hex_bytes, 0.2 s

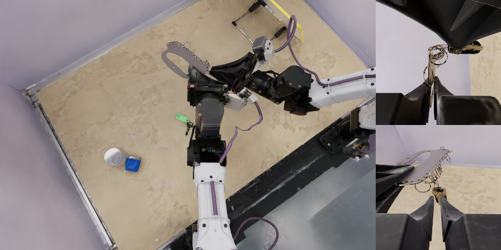R 77 597 310, -88 -10 46, 42 28 86, 10. L 17 569 294, 4 21 98, 0 98 -21, 5. Camera 809, 0 97 24, 100 0 0

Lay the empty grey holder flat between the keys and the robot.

7F97FC816800800800E2C800800800800800800FFF
